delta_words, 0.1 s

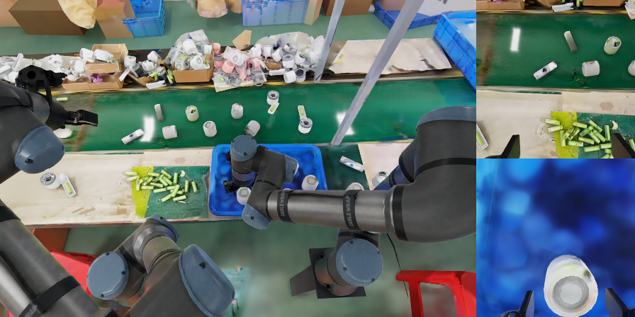R 1 896 390, 0 100 0, 98 0 22, 71. L -456 549 447, -3 88 48, 100 0 6, 88. Camera 975, -2 86 51, 100 2 0

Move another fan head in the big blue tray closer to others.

R right 3 down 30 tipaway 0 open 1 L open 1
